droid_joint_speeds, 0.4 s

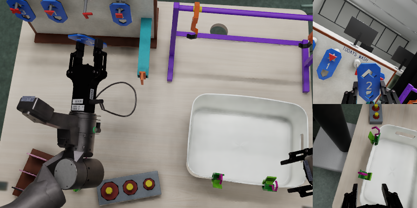R joints 81 90 -115 -110 21 -13 57, 228 -265 165, -13 57 -81, 97 23 1, 49. L joints -1 35 54 -97 -40 -50 36, 455 171 243, 98 -2 20, -12 -84 52, 44. Camera 124 9 975, 28 2 -96, 7 -100 0

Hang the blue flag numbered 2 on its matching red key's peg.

[-0.10, 0.12, -0.11, 0.07, 0.23, -0.11, -0.18, 0.29, -0.01, -0.14, -0.15, -0.12, -0.78, 0.09, -0.26, 0.54]
